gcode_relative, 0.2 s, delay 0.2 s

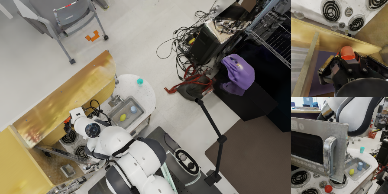R 716 126 347, 60 31 -73, -46 89 0, 57. Camera 284 -105 1478, 21 -17 -96, -64 -77 0

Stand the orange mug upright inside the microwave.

G91 G1 X0.4 Y-0.4 Z-3.2 A0.0 B0.0 C0.0 S16.9
